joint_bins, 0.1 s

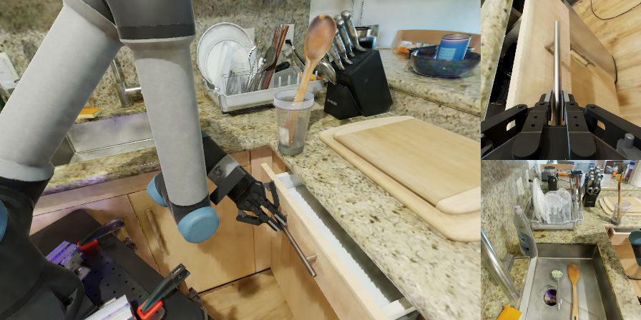R joints -203 -44 136 -215 -136 103, 417 -224 78, 7 -81 -58, -60 43 -67, 12. Camera 64 -405 509, 66 52 -54, 59 -81 -6

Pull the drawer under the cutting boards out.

129 127 131 129 128 129 0
